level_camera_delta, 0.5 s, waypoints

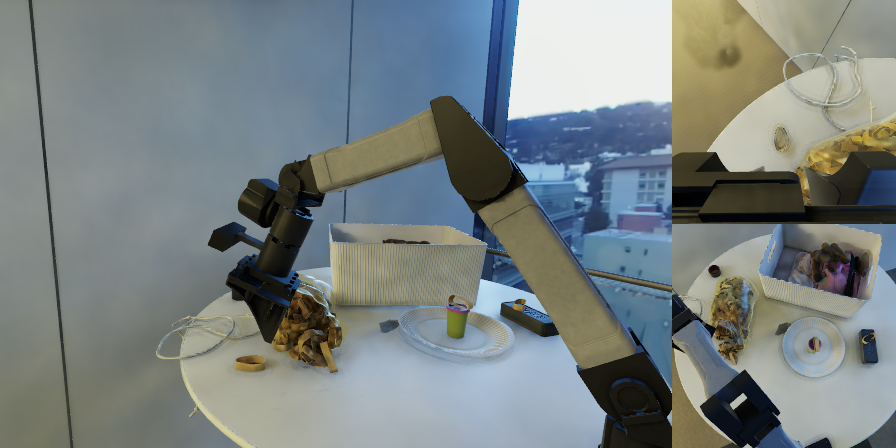R -93 267 574, -39 92 2, 6 1 100, 58. Camera 336, 0 16 99, 100 -3 0

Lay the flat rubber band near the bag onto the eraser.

R482497498501490505500
